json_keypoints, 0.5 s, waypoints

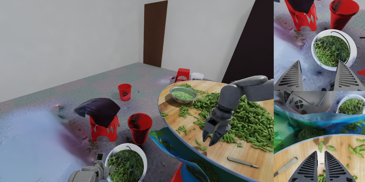R 440 -375 58, 0 0 -100, 84 55 0, 24. L 435 249 -223, 50 4 -87, 0 -100 -4, 118. Base. Camera 44 25 624, 87 0 -50, 0 -100 -1
{"right": {"points": [439.5, -375.0, 177.5, 421.4, -386.8, 57.5, 458.2, -362.8, 57.6]}, "left": {"points": [375.1, 244.4, -118.8, 435.0, 179.8, -225.7, 435.0, 318.0, -219.7]}, "base": [0.0, 0.0, 0.000]}

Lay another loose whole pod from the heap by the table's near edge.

{"right": {"points": [469.2, -529.0, 189.5, 457.6, -543.6, 68.9, 496.8, -523.3, 70.8]}, "left": {"points": [375.0, 244.4, -119.0, 434.9, 179.8, -225.9, 434.8, 318.1, -220.0]}}
